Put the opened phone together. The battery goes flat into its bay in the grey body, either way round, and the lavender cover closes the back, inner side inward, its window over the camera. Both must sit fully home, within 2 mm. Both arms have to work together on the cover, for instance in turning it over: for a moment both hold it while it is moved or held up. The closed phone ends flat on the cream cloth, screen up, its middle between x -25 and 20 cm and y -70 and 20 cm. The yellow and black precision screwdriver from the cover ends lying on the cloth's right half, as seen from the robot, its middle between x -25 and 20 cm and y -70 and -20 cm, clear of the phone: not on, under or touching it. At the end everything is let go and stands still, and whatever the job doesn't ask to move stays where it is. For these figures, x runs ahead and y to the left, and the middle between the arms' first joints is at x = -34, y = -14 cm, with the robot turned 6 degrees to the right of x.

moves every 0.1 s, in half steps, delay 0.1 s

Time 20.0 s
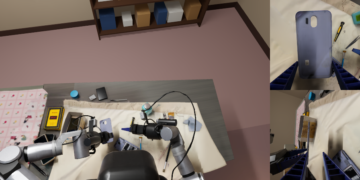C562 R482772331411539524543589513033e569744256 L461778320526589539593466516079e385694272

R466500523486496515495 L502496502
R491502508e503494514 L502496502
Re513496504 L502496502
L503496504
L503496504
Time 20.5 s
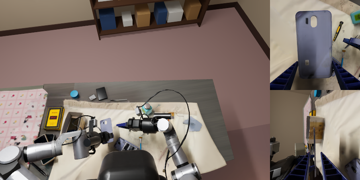C562 R475771335407532518534594506026e563743265 L462778320526588539593466516079e385694271

hold
R479510496500500502495
R455520490500500502495
R451522487
R462516491e496498509
R479508496498500500478e510494512
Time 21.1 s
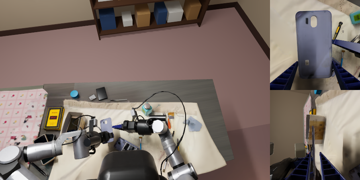C562 R467774334407531519532594506022e560744265 L462777320526588539593466515079e385694271

R495506497500498498478
R502502500500500500491
R502504500
R502504500
R502504500
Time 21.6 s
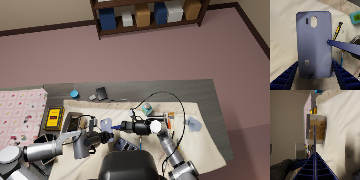C562 R466774333407531518532594506004e561743266 L462777320526588539593466515079e385694271

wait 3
R492506491 L490504490
R483510483 L480508481
R477514476 L475512476
R477514476e507502495 L475512474
R480512477e512498498 L477510476
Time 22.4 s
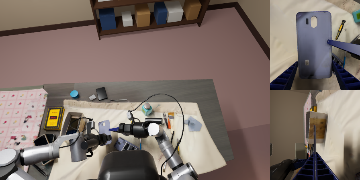C562 R462776330407530518532595505004e560744264 L458779317526588539593466515079e382693268

R482512477 L482510477
R490506488502498498518 L489506486
R497504494500498498518 L495502493
R533490502502498498515 L471518485499498504490
R564478505505496495500e558482508 L444534470496496509490
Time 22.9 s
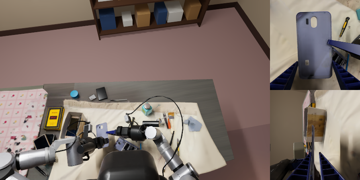C562 R461778326407532518533594506021e562743264 L454780314526588540593466515079e380694264

R577496490523478471518e574468525 L448564426489488528490
R570518463537460448516 L465582399486480547490
R553524454542454443525 L492590402486486537490e554622517
R544530451542454443517 L493592428491490528490e552610495
R540532450541454446525 L488572459493492516490
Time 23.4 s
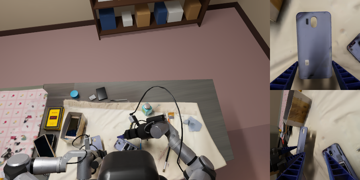C562 R480784321422563507560569540051e577735271 L445798297495594535596494528079e386708265

R540534450543452445517 L495546483495500505490
R542534450542452443525 L494520499500500502514
R541534448541454444517 L497508494498500500513
R531526458532462455518 L499504494498500500508
R518518464524470467510 L497502496
